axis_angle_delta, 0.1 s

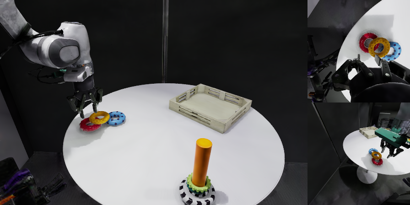R 481 208 92, -2 0 -100, 100 0 -2, 54. Camera 187 -481 528, 61 63 -48, 72 -69 -1

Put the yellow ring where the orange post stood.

position: 1.6 1.1 -0.6; rotation: -0.41 -0.88 0.24 0.9; gripper: 5.4
